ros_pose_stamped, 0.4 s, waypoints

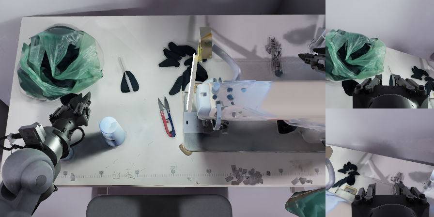R 542 -378 231, 56 37 -74, 39 -91 -16, 46. L 466 178 159, 81 -21 -55, 1 -93 37, 25. Camera 110 -16 1091, 32 0 -95, -1 -100 0
right_pose: {position: {x: 0.5419, y: -0.3778, z: 0.2311}, orientation: {x: -0.918, y: -0.159, z: -0.332, w: 0.145}}
right_gripper: {position: 0.0459}
left_pose: {position: {x: 0.4658, y: 0.1782, z: 0.1593}, orientation: {x: 0.877, y: 0.088, z: 0.443, w: 0.165}}
left_gripper: {position: 0.0251}

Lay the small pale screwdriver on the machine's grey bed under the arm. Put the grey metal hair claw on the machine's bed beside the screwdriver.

right_pose: {position: {x: 0.5943, y: -0.3652, z: 0.1490}, orientation: {x: -0.972, y: -0.077, z: -0.214, w: 0.060}}
right_gripper: {position: 0.0449}
left_pose: {position: {x: 0.5301, y: 0.1063, z: 0.0953}, orientation: {x: 0.915, y: 0.132, z: 0.360, w: 0.128}}
left_gripper: {position: 0.0250}
